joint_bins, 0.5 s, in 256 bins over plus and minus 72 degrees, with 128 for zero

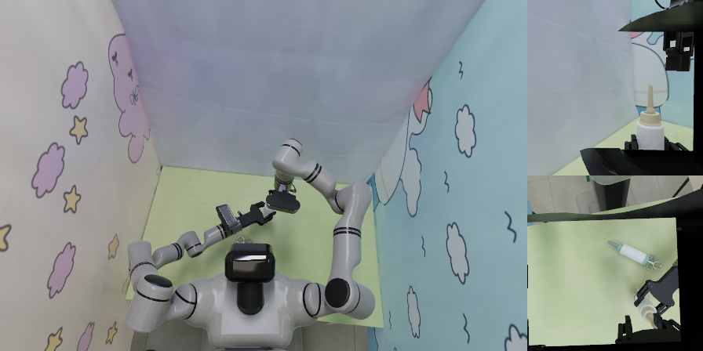R joints 81 86 -107 -73 -102 -114 74, 346 -98 285, 0 1 -100, 24 97 0, 42. L joints -29 -104 156 63 -35 34 -9, 376 -67 154, 49 -86 -14, -87 -50 1, 42. Camera -95 -13 1316, 47 -2 -88, -1 -100 2

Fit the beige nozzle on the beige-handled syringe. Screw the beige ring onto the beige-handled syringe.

106 107 128 94 146 130 136 172 122 143 118 158 119 82 127 0
